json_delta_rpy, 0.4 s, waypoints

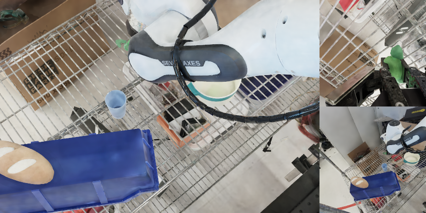R 837 43 55, 32 4 -95, -71 67 -21, 22. Camera 340 332 864, 35 -26 -90, -60 -80 0

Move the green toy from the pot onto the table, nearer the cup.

{"arm": {"position": {"x": 11.4, "y": 3.7, "z": -19.8}, "rotation": {"roll": -0.9, "pitch": -0.9, "yaw": -1.6}, "grip": 0.00}}
